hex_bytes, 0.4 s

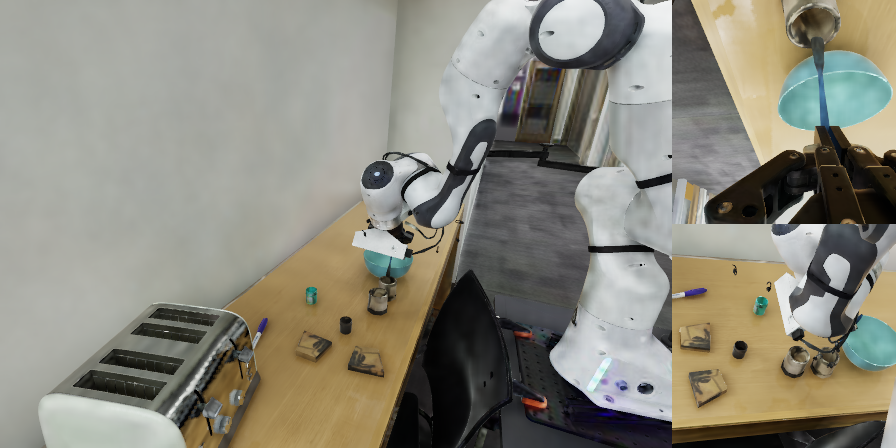R 176 428 937, 25 75 61, -89 -7 44, 7. Camera 607, 1 37 93, 100 -2 0

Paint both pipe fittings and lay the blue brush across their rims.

9448AC89C9666D074AFED
